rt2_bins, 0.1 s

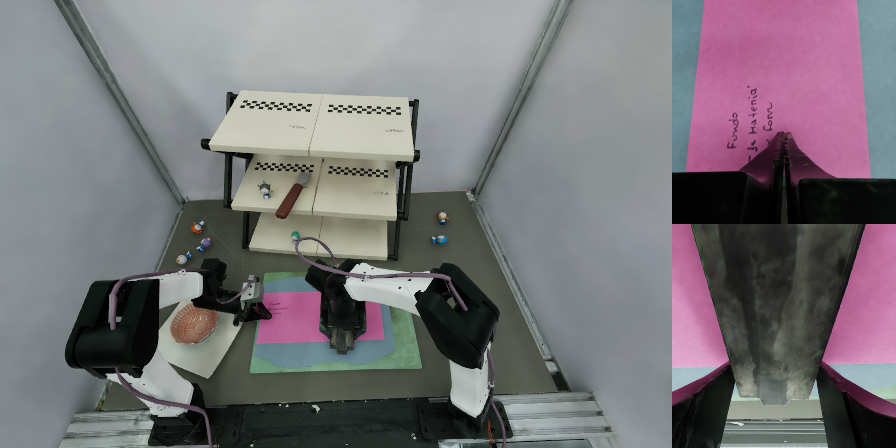R 200 -34 23, 7 0 -100, -5 -100 -1, 65. L 252 172 25, 0 -88 -48, -100 -2 4, 0. Camera -88 -24 811, 65 0 -76, -2 -100 -1

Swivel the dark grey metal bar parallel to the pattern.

0 129 124 128 128 128 143 184 128 128 128 127 127 128 255
